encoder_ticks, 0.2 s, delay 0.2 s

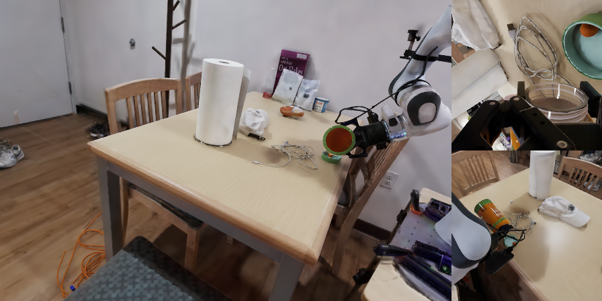R joints -3 13 -33 -155 106 117 134, 426 -107 70, 73 46 -50, -62 14 -77, 62. Camera 137 826 408, 58 -69 -43, -71 -69 14
2012,2199,1676,279,3249,3382,3576,62

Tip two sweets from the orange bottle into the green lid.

2009,2228,1680,301,3256,3371,3743,22
